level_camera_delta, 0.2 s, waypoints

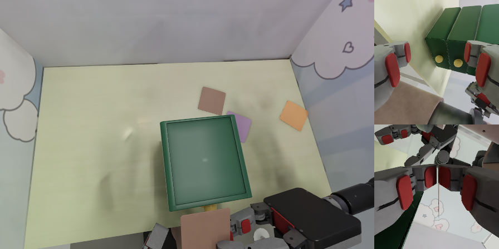R 104 392 -137, -97 -1 -25, 10 -93 -35, 8. L -17 538 -149, 41 44 80, 20 -90 39, 106. Camera 629, 11 95 28, 99 -12 0

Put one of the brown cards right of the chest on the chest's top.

R496484498485492493499 L501501497500501500499
